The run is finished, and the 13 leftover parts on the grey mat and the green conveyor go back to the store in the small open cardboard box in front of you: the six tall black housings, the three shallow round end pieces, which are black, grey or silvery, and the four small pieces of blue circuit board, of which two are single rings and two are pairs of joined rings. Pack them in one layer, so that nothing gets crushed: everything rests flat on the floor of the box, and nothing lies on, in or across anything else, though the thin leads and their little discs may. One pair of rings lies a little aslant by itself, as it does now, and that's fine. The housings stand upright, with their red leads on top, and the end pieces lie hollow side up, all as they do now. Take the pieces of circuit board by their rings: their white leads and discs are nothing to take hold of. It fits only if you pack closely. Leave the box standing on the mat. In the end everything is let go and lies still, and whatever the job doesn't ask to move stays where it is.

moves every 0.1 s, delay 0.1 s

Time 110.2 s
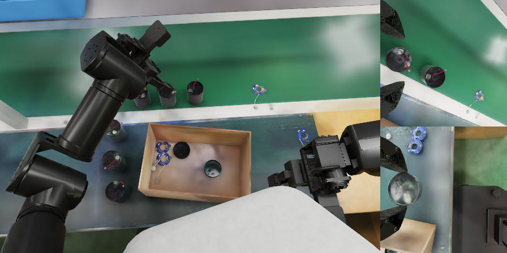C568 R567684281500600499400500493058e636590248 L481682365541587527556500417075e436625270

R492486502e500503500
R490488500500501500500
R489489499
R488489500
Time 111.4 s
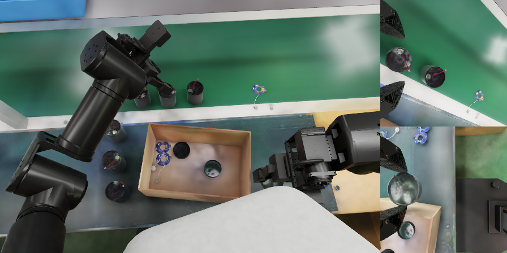C568 R554674282501600500400501496058e632591256 L481682365541587527556500417075e436625270

R484497500
R484498500
R484499500
R484499500500501501500
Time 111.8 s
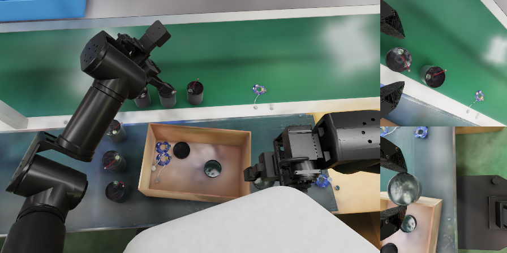C568 R548673282501600500400501497058e629593261 L481682365541587527556500417075e436625270

R484500499
R484500499
R483499499
R484499499500500500500
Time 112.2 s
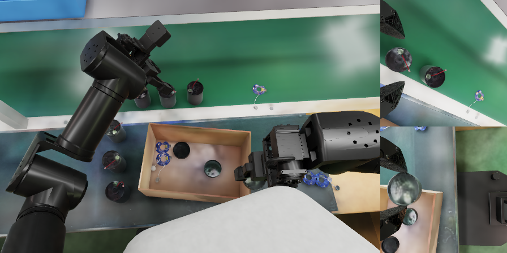C568 R542673282500600500400500498058e625594266 L481682365541587527556500417075e436625270

R485500500
R485500500500501500500
R485500500
R484500499
